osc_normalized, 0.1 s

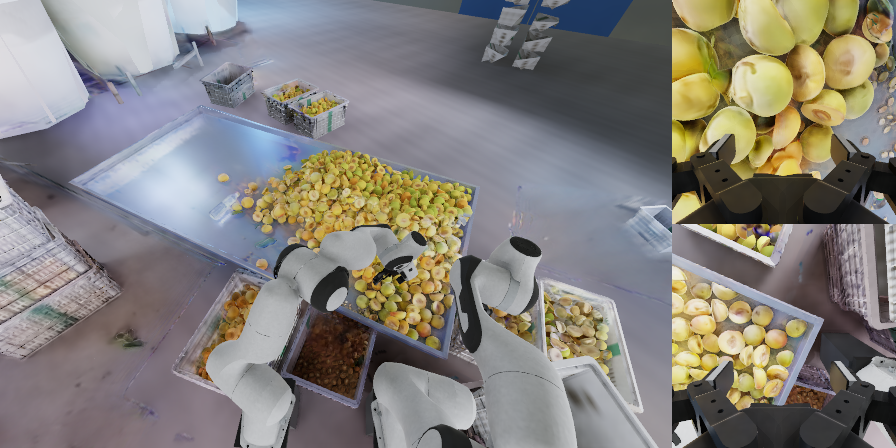R 268 -424 717, 0 1 -100, -100 -2 0, 85. L 477 -188 467, 0 26 -97, -62 75 20, 85. Camera -123 6 1545, 64 3 -76, 7 -100 2

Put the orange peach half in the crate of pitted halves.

[0.000, 0.000, 0.000, 0.000, 0.000, 0.000, -1.00, 0.002, 0.000, 0.002, -0.003, -0.003, 0.001, -1.00]
